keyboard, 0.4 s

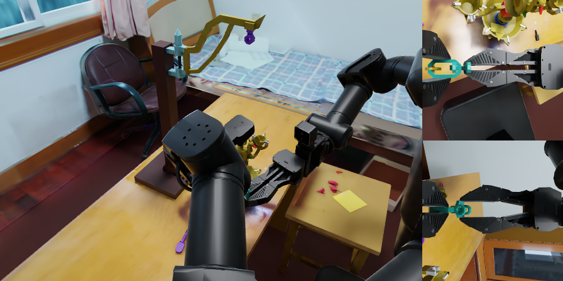R 95 584 519, -76 18 -62, -63 0 78, 8. L 55 558 485, 28 93 24, 62 1 -78, 28. Camera 760, 0 61 79, 100 0 0

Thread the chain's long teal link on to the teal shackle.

R> x8 L> f22 i2 l3 x28
